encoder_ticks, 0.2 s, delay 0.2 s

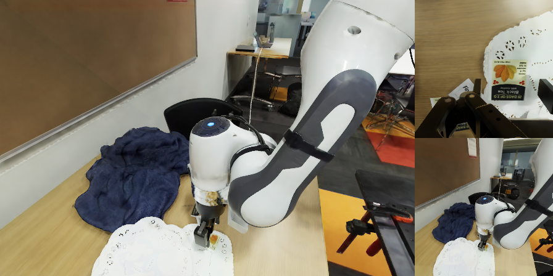R joints -2 48 5 -109 -11 155 17, 600 41 39, -2 -1 -100, 10 99 -2, 68. Camera 513 346 566, 26 -79 -56, -95 -32 1
2031,2592,2102,810,1923,3815,2242,68

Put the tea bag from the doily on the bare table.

2027,2615,2107,825,1929,3838,2241,68
